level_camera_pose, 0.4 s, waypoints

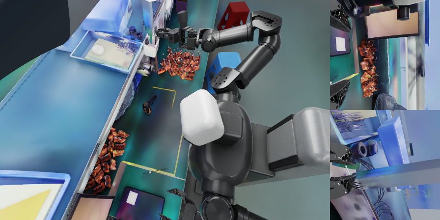R -41 640 883, -71 25 66, 70 13 70, 20. L -16 882 -16, -90 24 36, 37 2 93, 92. Camera 1109, 0 88 47, 100 0 0
R490660471429525566570513570020 L496720246410524536537502593092

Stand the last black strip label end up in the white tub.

R486672445426537556564513576020 L515721239410527535537502593092
